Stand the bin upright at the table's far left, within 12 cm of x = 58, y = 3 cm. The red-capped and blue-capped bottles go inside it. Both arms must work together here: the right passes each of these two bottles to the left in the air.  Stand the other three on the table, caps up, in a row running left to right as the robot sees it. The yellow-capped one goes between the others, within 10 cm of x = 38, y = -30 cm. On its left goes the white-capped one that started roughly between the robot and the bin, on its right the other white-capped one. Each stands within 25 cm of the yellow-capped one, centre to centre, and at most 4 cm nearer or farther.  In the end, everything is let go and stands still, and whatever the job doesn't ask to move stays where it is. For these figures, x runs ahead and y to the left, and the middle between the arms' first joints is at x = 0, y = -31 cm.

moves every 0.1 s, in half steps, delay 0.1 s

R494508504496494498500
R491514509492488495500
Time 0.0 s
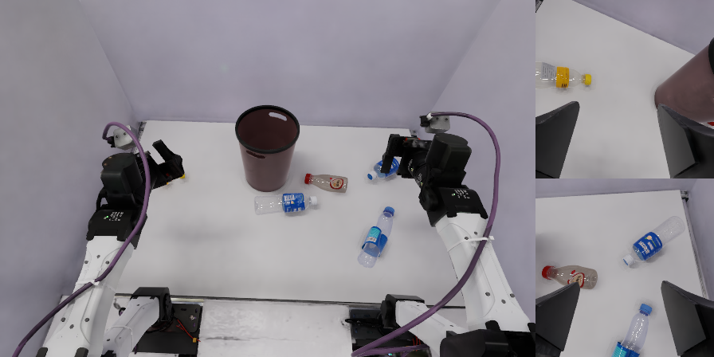C555 R592644373510538592599496490086 L433648370497529596593465514086

R477532519481474487500
R466546526471462482500
R452560535462446476500
R442560540460434472500
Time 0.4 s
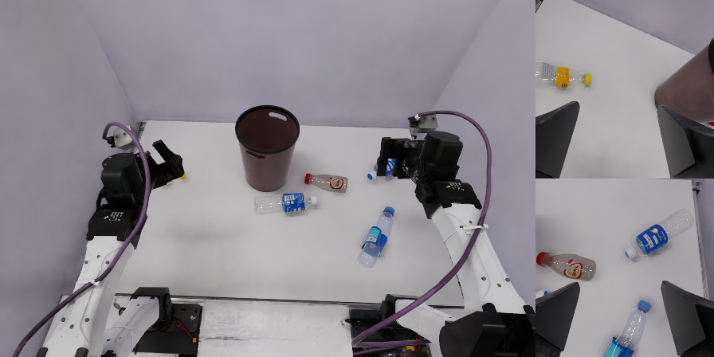C555 R590651376504548588600491500086 L433648370497529596593465514086

R432566540458424471500
R428572537454418471500
R430578530454416471500
R432580526454414471500
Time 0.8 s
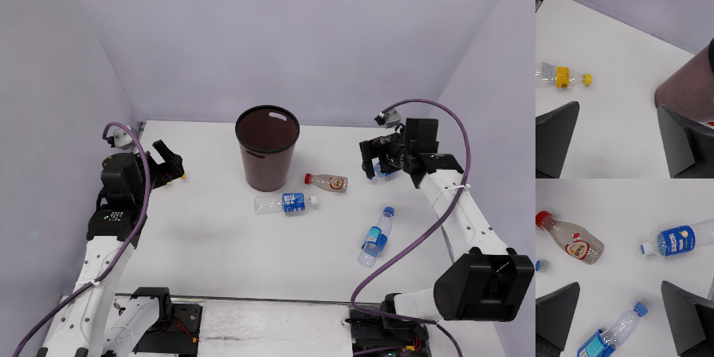C555 R582663384485567572592483535086 L433648370497529596593465514086

R431586520454412471500
R433588516454412473500
R437586510454414475500
R442584502454418475500
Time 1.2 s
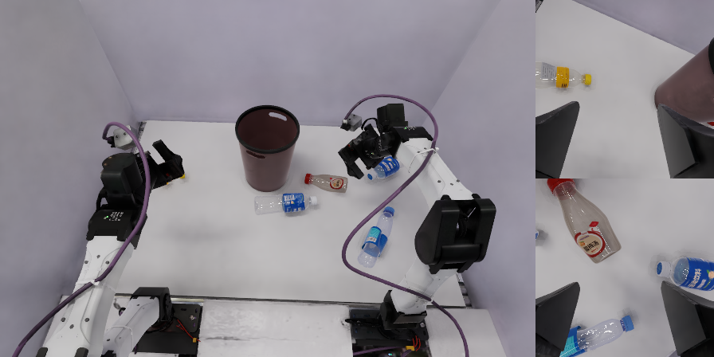C555 R573678392473584546568483571086 L433648370497529596593465514086

R451570493459426479500
R459560485463436482500
R473540478469450488500
R482526473475462492500
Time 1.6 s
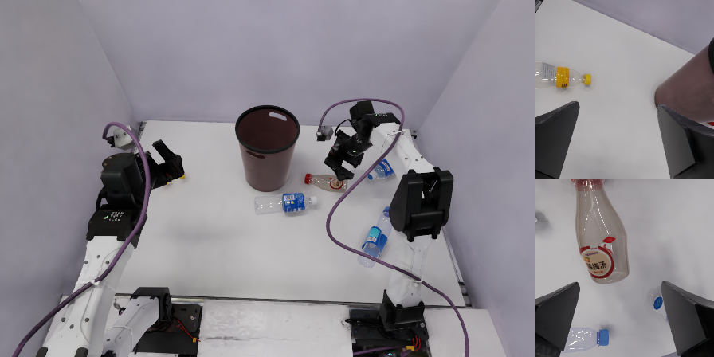C555 R565691397471593522539491592086 L433648370497529596593465514086

R490510473482476495500
R494500474488484499500
R495494478490490499500
R495494482492494501500
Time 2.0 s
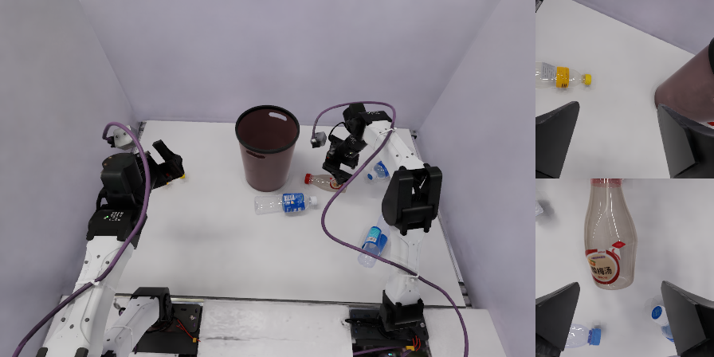C555 R564694396472595513528495596086 L433648370497529596593465514086

R495492484492496501500
R493494484492496501500
R493496486494496500500
R495500486494498500500
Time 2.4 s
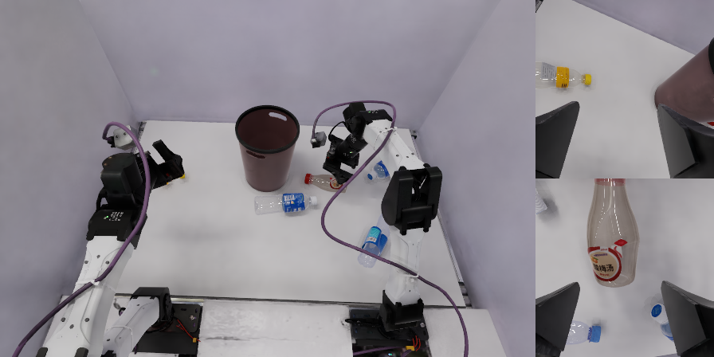C555 R564693395472595512527496596086 L433648370497529596593465514086

R497502490
R500502496
hold
hold
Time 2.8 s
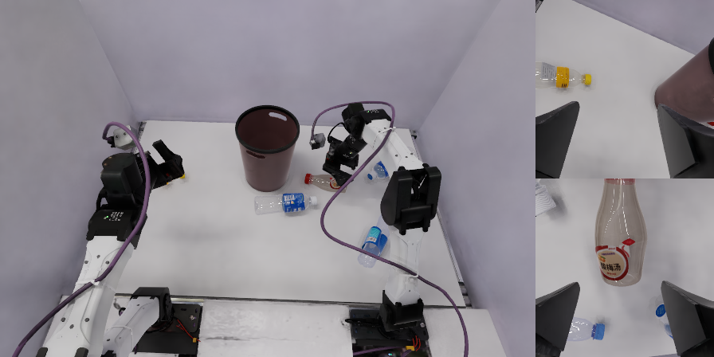C555 R564693393473596509526499597086 L433648370497529596593465514086

R498498504
R498498504
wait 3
R492512502
R486524503502498502500
R480552503
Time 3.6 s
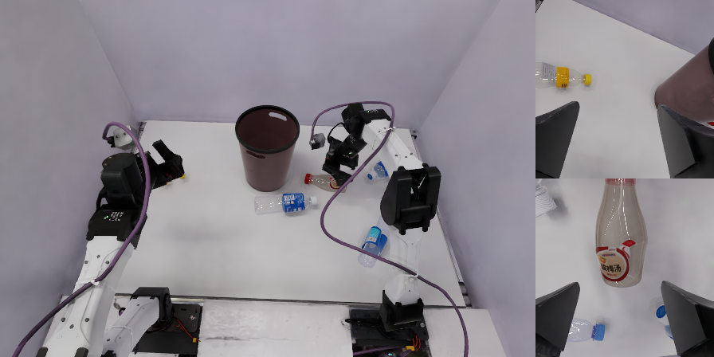C555 R563693394472596509526498597086 L433648370497529596593465514086

R478578501500496500500
R482582499
R486574505
R491560509
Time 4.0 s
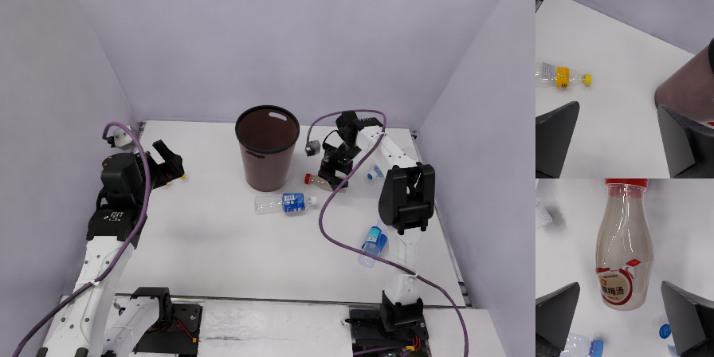C555 R561702393472596508524499597086 L433648370497529596593465514086

R494552506
R494544504
R496540498
R498530496
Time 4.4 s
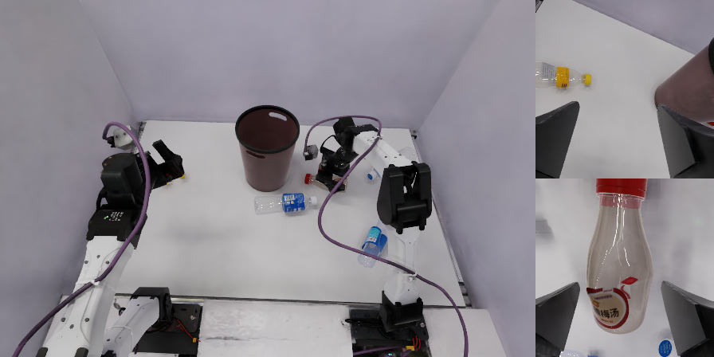C555 R560707395471595509523497597086 L433648370497529596593465514086

R498524494
R498520492
R499520490
R499520490
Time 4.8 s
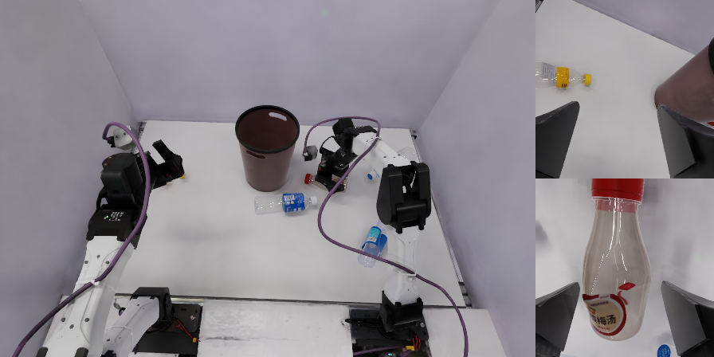C555 R560709395471595510523496597086 L433648370497529596593465514086

R499520488
R499516490
R500510494
R502504498
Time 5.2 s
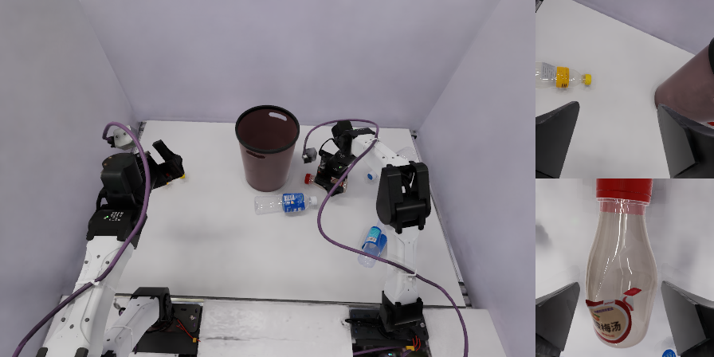C555 R560711394471595509524498597086 L433648370497529596593465514086

hold
hold
hold
R502498502
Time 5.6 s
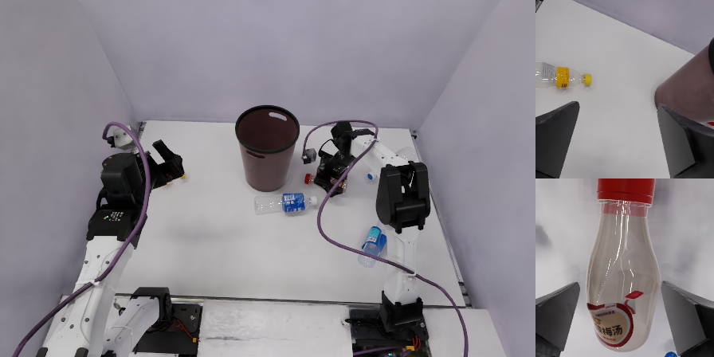C555 R560711394472595509524498597086 L433648370497529596593465514086

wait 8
R500498500500500500460 L500500500500500500487
R500498500500500500460 L500500500500500500487
R500498500500500500464 L500500500500500500490
R500498500500500500482
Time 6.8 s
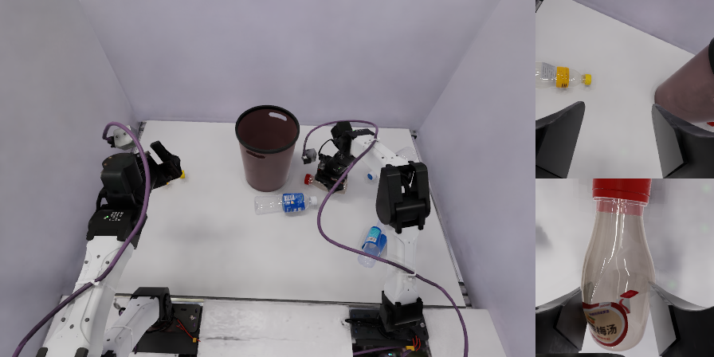C555 R560711394472596509524498597057 L433648370497529596593465514074

R500498500500500500482
R500498500500500500482
R500482500 L516496501496508498500
R500468500 L534492502494514494500
R500438498 L576478505485532489500
R498412498502500504490 L617458509481550483500
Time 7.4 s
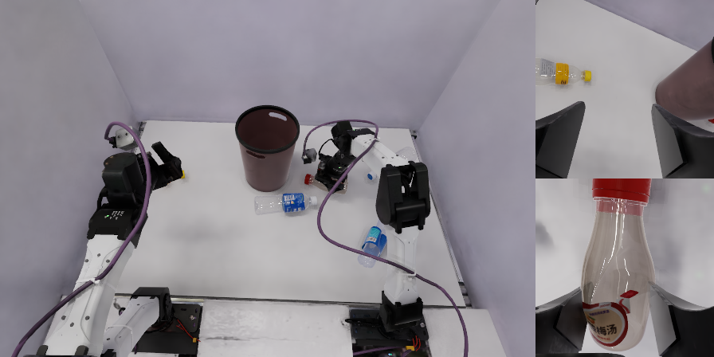C555 R560710394472596508524499597057 L434650370499532595593465513074

R484396475507502516490 L661436508474568476500
R471388450512502529490 L684436500468578470500
R437376416523504547490 L694444492462582468500
R404364406534504562490 L695452482458584467500
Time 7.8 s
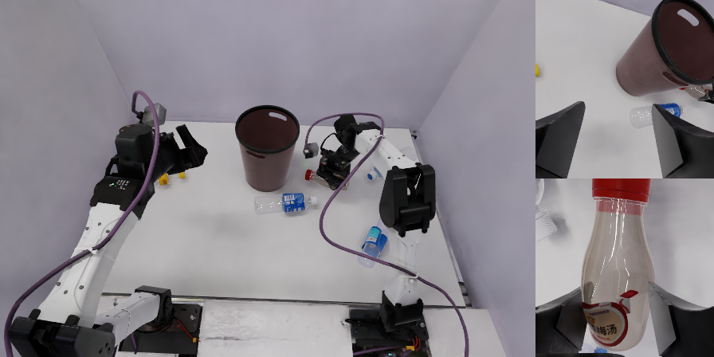C555 R559701390468594509525499597057 L456641375530541586589457489074

R372364416545506573490 L671458475460576470500
R345370432549504579490 L650462471464568472500
R333378450549504581490 L610468467473552478500
R331380460547506581490 L582470467481540481500
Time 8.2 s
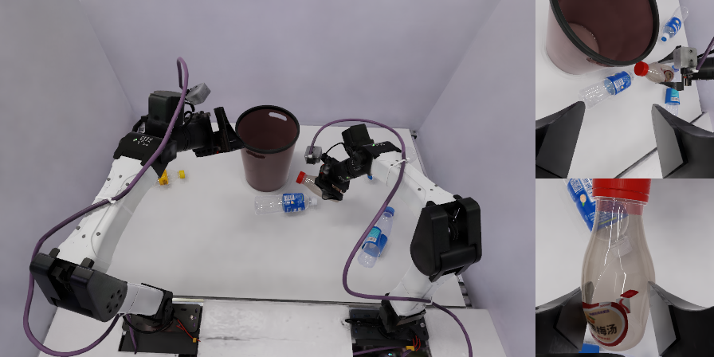C555 R544685372445580524530492595057 L481637376562549561576442469074

R338376476543508581490 L548474471487524487500
R347372488543510579490 L529476476493516490500
R370376500539510572490 L517478483498510492500
R390382505536510564490 L513480487498508494500
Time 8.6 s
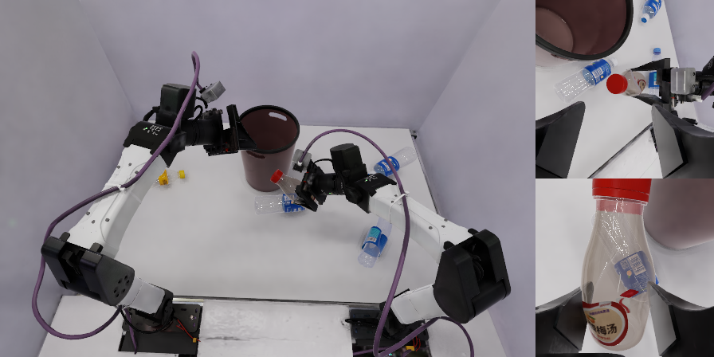C555 R521675364425555536536488593057 L488636373570550551570437466074

R425396511531512552490 L513480489500506494500
R449408513527512542490 L511480491500506494500
R471422514522508531490 L512482493502506496500
R485434513519506523490 L508488496
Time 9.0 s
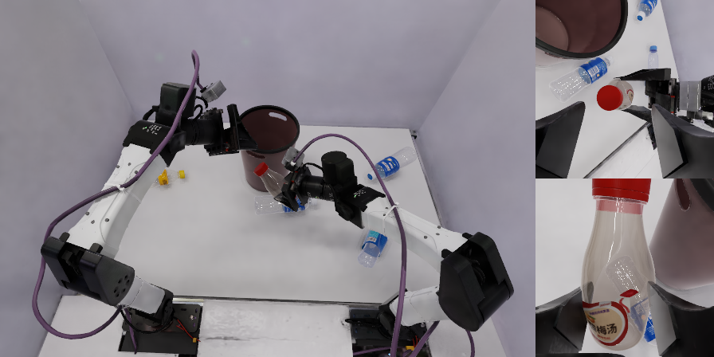C555 R509668363417537542541489590057 L488634373572549549568436465074

R493448508517504517490 L504496498
R496454504517502513490
R498460502515502511490
R498462500515502509490
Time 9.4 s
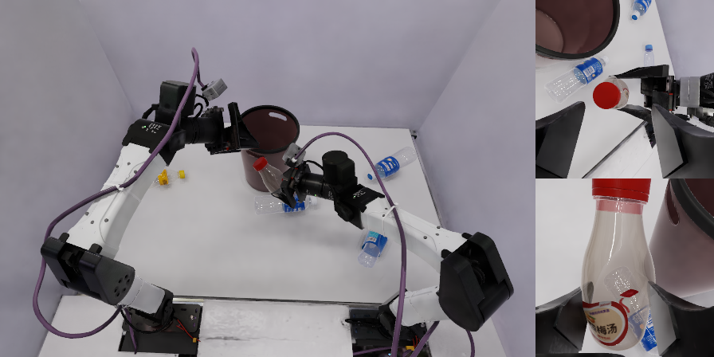C555 R508665364417532545544489589057 L489633372573548548566435463074

R498464500513502509490
R496472502510500507490
R498486504506500504490
hold
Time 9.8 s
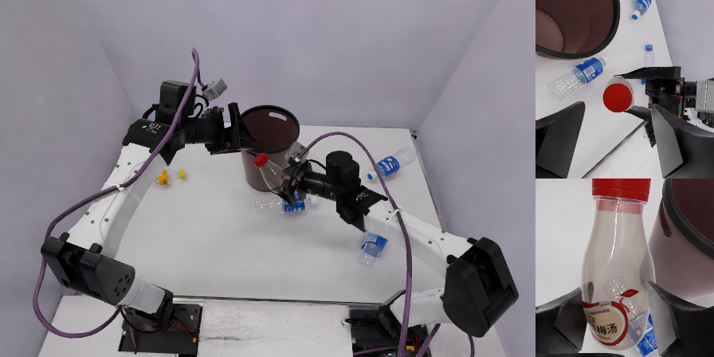C555 R508660364416526547545485588057 L489633372573548548566435463074

R500506500
R502508500
R502508500
R500506500
R500506500
R500506500
R500506500
R500506500
R500506500
R500506500
R500506500
R500506500
R500506500
R500504500
hold
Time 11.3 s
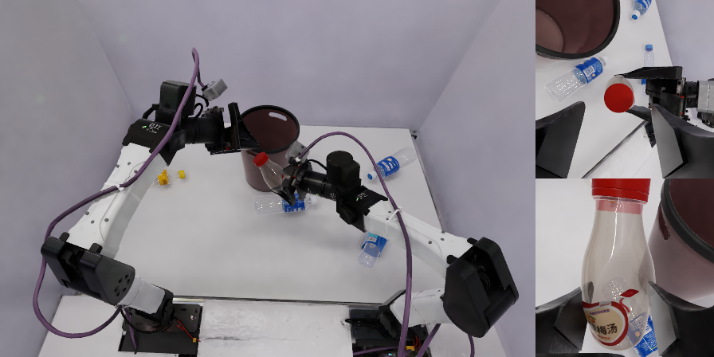C555 R508660364416526547545485588057 L489633372573548548566435463074

hold
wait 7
L508512503494504498500
L517522509488508497500
L532538506486510497500
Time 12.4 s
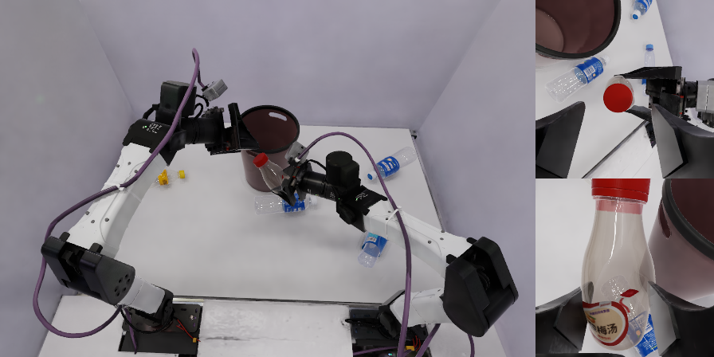C555 R508660364416526547545485588057 L489634372573549548567435464074

L546546497488512495500
L551536485494510494500
L553526479498508492500
L543510487503504490500
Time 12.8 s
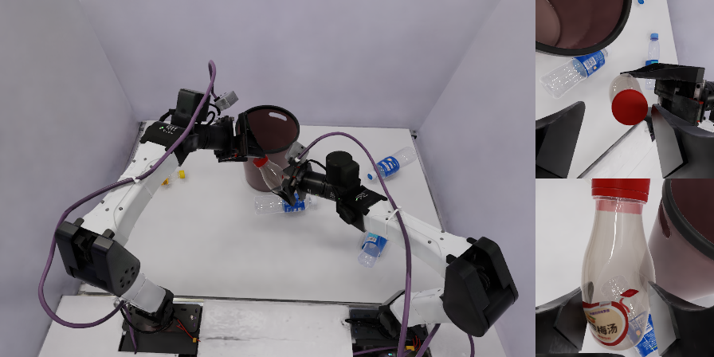C555 R508660364416526547545485588057 L494644372574554540566433466074

L534502494505500492500
L524490498507498492500
L520480499509498491500
L516474499509498491500
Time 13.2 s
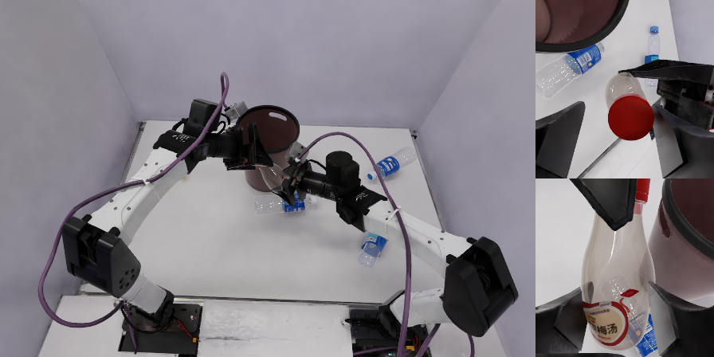C555 R508660364416526547545485588057 L499649370575554537566432466074

L510474499507498492500
L508470498507498492500
L506468498508498494500
L506470498508498494500
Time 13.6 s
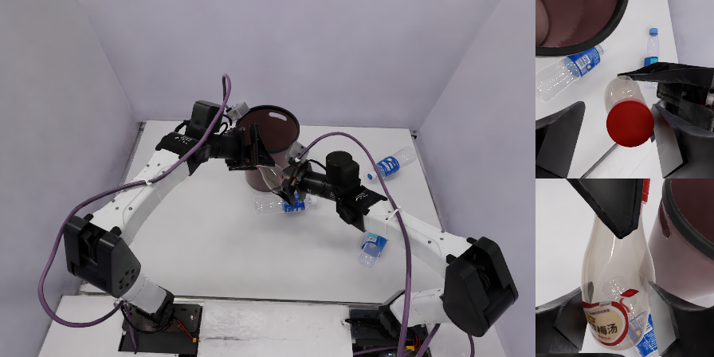C555 R508660364416526547545485588057 L500650371575554538565432466074

L506468496508498494500
L506470496508500494500
L504478498506500496500
L502490500
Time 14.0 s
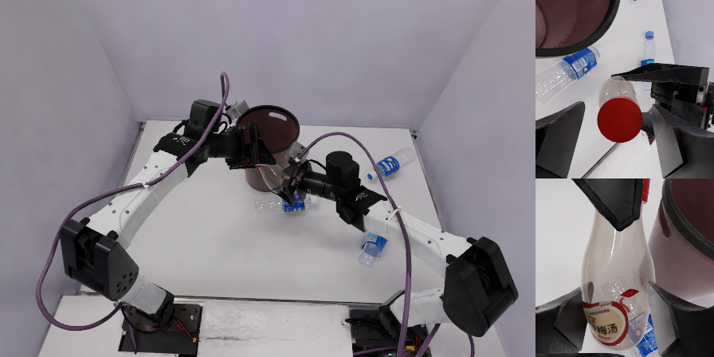C555 R508660364416526547545485588057 L500647370576551540564432465074

hold
hold
hold
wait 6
L500502502498500500460
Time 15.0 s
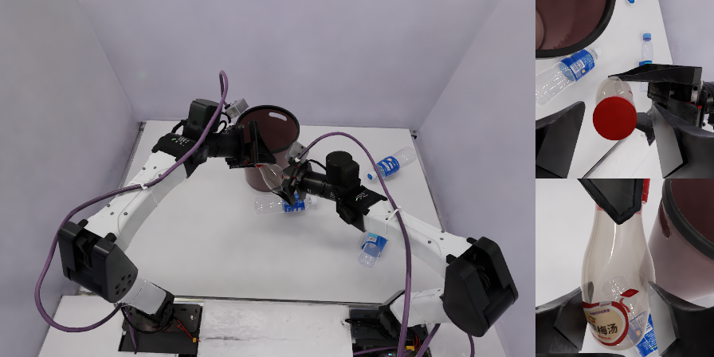C555 R508660364416526547545485588057 L500646370577550541564432464074

L500502502498500500460
L500502502498500500460
L500502500498500500480
L500502500498500500480
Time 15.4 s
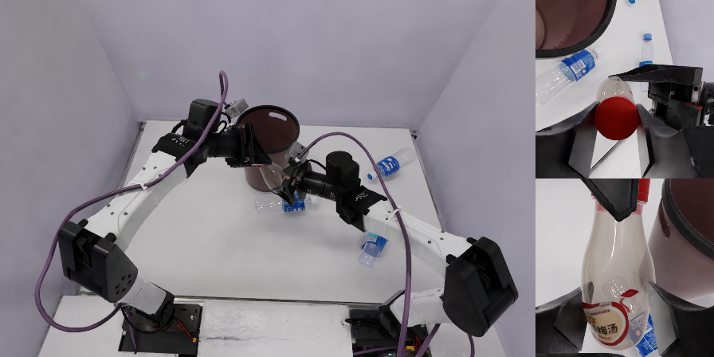C555 R508660364416526547545485588057 L500646370576550541564432464039

L500502500498500500480
hold
hold
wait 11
R500498500500500500530
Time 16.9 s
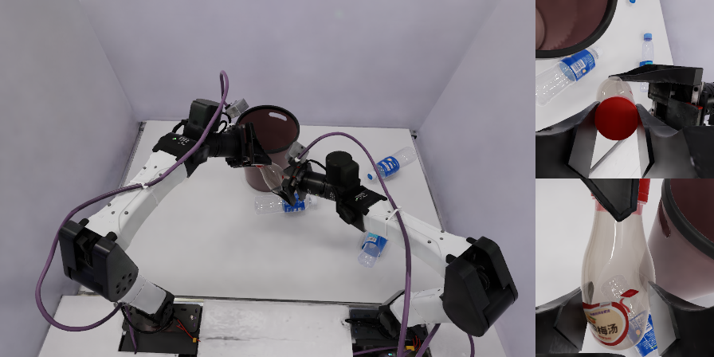C555 R508661365416527547545485588057 L500646370576550541564432465039

R500496500500500500530
R500498500500500500526
R502504498
R502508498
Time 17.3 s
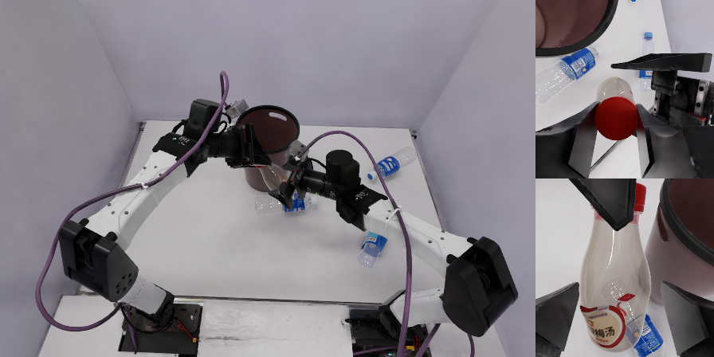C555 R508659365416526547545485588086 L500647370576551540564432465039

R502508498
R502508498
R513500491 L502496502
R525492484
R552474469 L504490498508500503490
R573454451 L506484496512500507490
R593462448492508499500 L507462490525498514490
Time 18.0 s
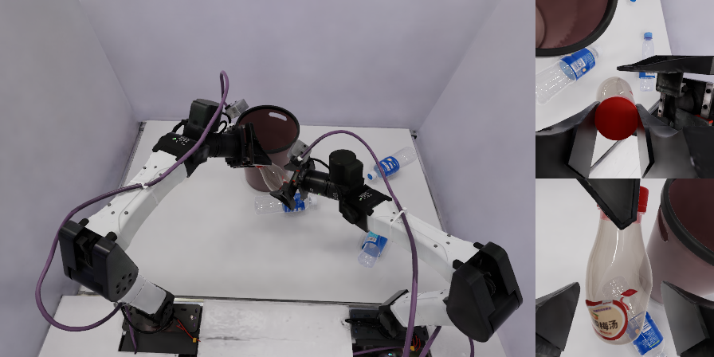C555 R510656363415525547544484588086 L500646370576551540564432465039

R599488446482514495500 L505442486535494522490
R605536449461532492500 L491404489546490525490
R613574455445548489500 L475370492554486525490
R622600458431564490500 L461350510560482524490
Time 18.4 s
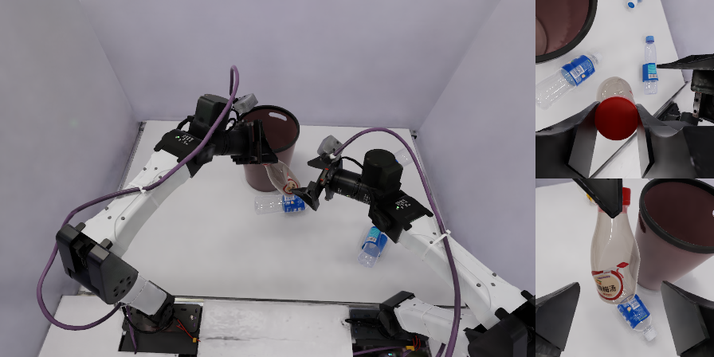C555 R524645356419523554552485584086 L504638368573550546568441456039

R628610466425576491500 L453350523562478526490
R628620470423584491500 L453390547556478531490
R628628472423590491500 L456430571548478537490
R628632468425592491500 L465486608539478546490
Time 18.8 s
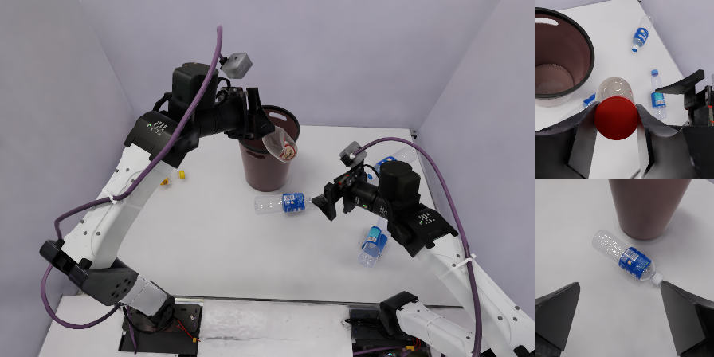C555 R540653351439541568575504566086 L500610371567535565574461445039

R630632466427594491500 L468520632533478550490
R630628462429594490500 L470534630529480548490
R628624458431594490500 L463530617527480542490
R625622454433594490500 L463514586524484533490
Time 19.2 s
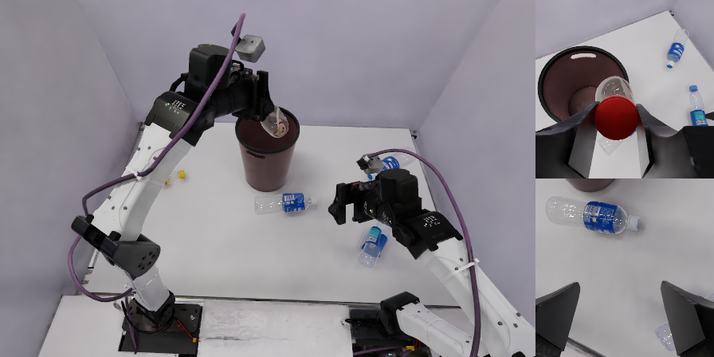C555 R556667348468563571594516529086 L500612388557537574582484445039

R623626450433594488500 L468500564522486525490
R617622445435592488500 L472488540517490517490
R611614443437590486500 L478484527515490511490
R597598444445580487500 L479486519512492507490
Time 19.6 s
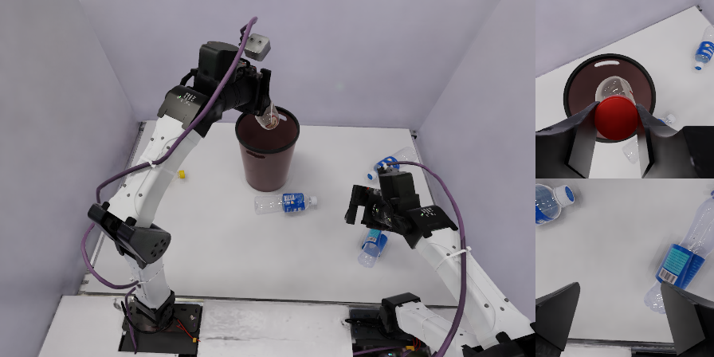C555 R571681344497582557598515484086 L498614396551538577585496447039

R587584444451570487500 L479492515508492505490
R567564450463554488500 L481492515508492503490
R553552453469542490500 L481492515506492504490
R538540460477528491500 L485492513506492504490
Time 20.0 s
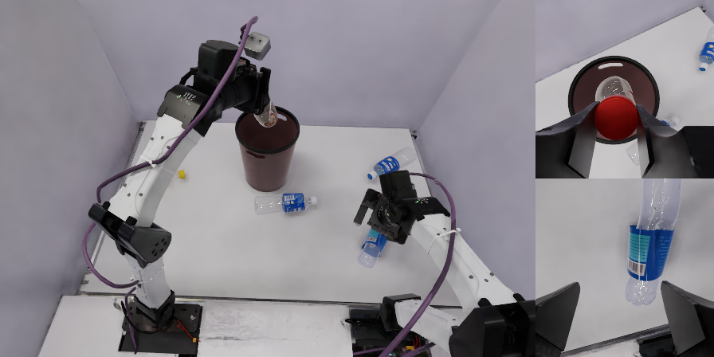C555 R581690340513591540589507454086 L497614397550537579585498447039

R530532462481520491500 L491494509506494502490
R524528464483516491500 L496494504
R522526467483512491500 L500496502
R522526467483512491500
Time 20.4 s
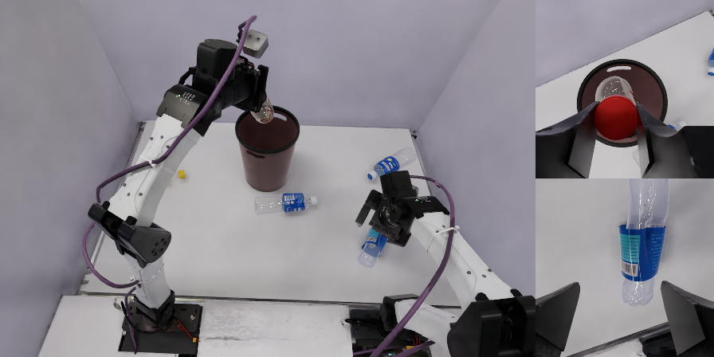C555 R582691340516592537586506449086 L496613399546536581587500450039

R520526467483510491500 L502500494
R518522471486508493500 L500498494
R513514479490506495500 L499496492
R507506490 L499496492
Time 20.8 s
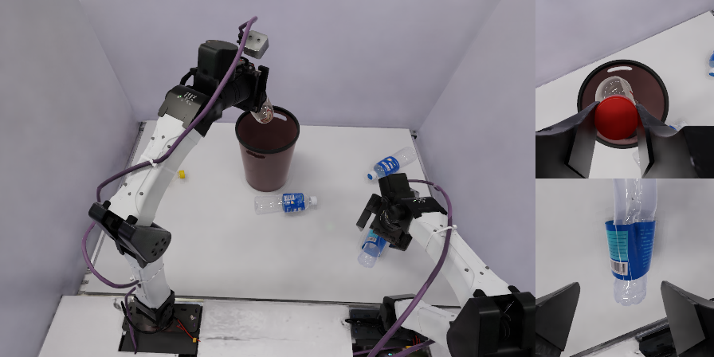C555 R584694337520593531584500446086 L496614399546536581587501450039

R504502498 L500496494
L500494494
L502494496
L502496498
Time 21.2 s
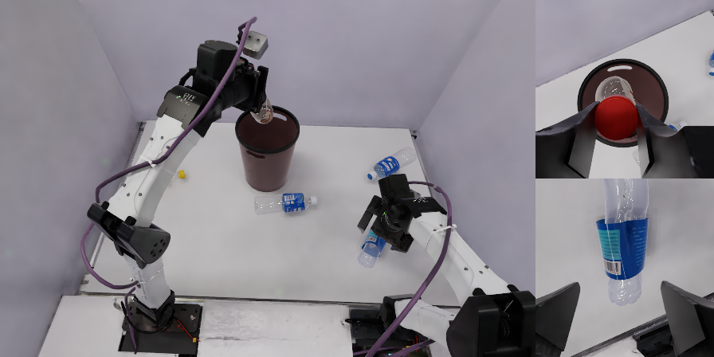C555 R585694336522593529583498444086 L495613399546536581587501450039

L502496498
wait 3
R506510508 L504510504496500502490
R513522515 L507522512494500502490
R517548521 L516556525486500507490
R516564531 L522594539479500511490
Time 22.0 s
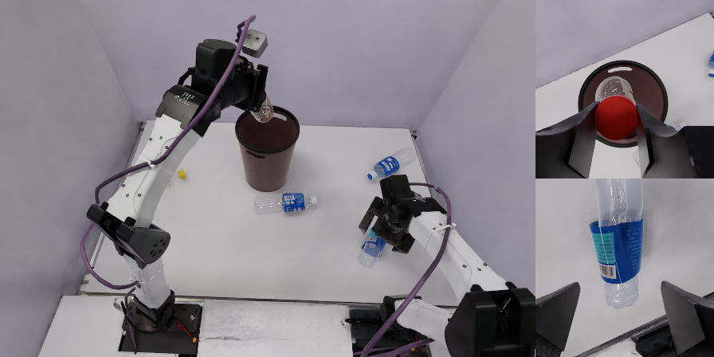C555 R587696335523594527582497443086 L495612399546535582587501450039

R508566534508494503500 L534642558469500518490
R502556536510494503500 L540678568461500522490
R496538538514494503500 L540696568459500523490
R494528538514494503500 L538696562459500523490
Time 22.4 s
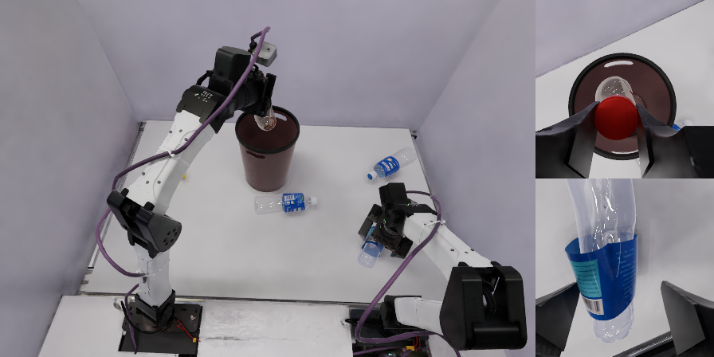C555 R590708335523594523582494442086 L500628406544546577587501450039

R496520532512494503500 L531686552463500520490
R496516528510496503500 L529672548469500518490
R496508524510496503500 L522658539473500514490
R493502520508496503500 L520648533477500513490
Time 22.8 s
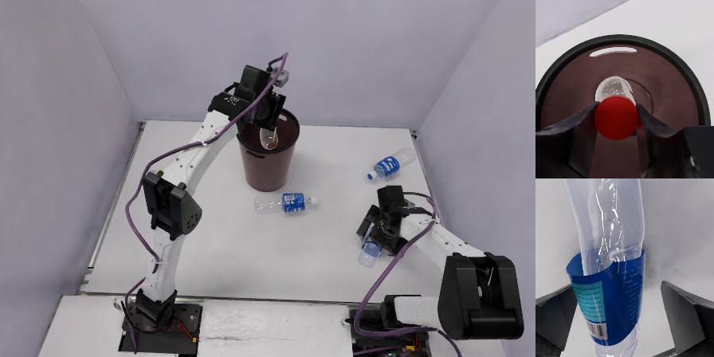C555 R590712338523594526582496443086 L505654415539562569587501450039

R493498516508496503500 L516628525483500509490
R493496514506496504500 L513610521490500505490
R493496512506496504500 L509590515
R493496510504496504500 L507586512
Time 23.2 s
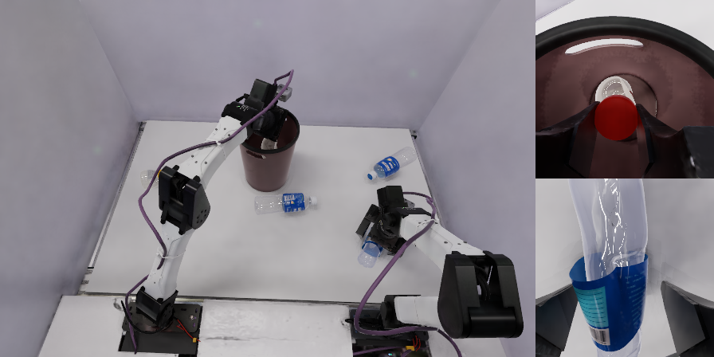C555 R590712339523593527582496443086 L507670418536569563587501450039

R495496510504496504500 L506564508
R497498508 L507542510
R498498506 L506524508
R498498504 L504516504
